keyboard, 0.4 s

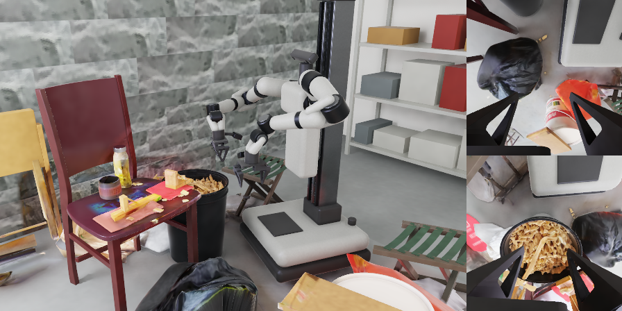R -59 702 1909, 8 100 -1, 24 -3 -97, 74. L 73 692 1577, 0 100 0, 94 0 35, 89. Camera 779, 0 34 94, 100 0 0

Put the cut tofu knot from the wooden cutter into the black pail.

R> a82 r20 s47 e19 l6 x24
